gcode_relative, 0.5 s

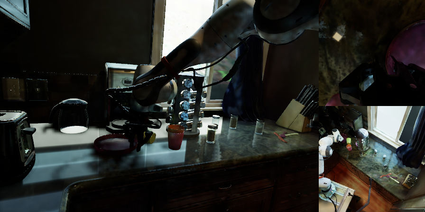R 700 215 22, 8 5 -100, 89 44 9, 32. Camera 80 583 349, 77 -60 -19, -60 -80 7

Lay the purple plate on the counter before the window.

G91 G1 X0.3 Y-0.5 Z0.6 A0.0 B-0.1 C-0.3 S0.0
